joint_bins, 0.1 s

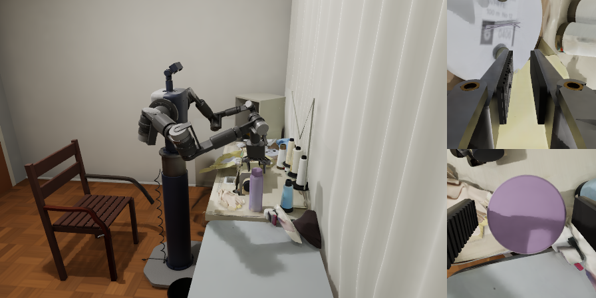R joints -14 41 35 -75 93 98 -56, 551 -385 224, 7 37 -93, 98 -17 1, 73. L joints -119 -56 103 -89 -72 79 -43, 623 416 104, 35 -61 -71, 36 -61 71, 15. Camera 531 -1772 849, -10 93 -34, 99 11 0

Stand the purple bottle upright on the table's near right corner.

128 128 128 128 128 128 128 231 128 128 128 128 128 128 128 54
